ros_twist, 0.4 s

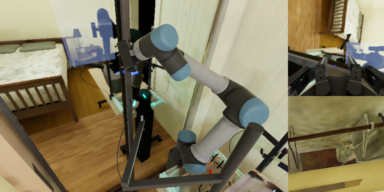R 160 348 814, 82 30 -48, 46 15 88, 46. Camera -454 484 1039, 77 -30 -56, -37 -93 0

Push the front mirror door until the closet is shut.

twist: {linear: {x: -0.009, y: 0.002, z: -0.011}, angular: {x: -0.01, y: 0.04, z: 0.02}}
gripper: {position: 0.085}
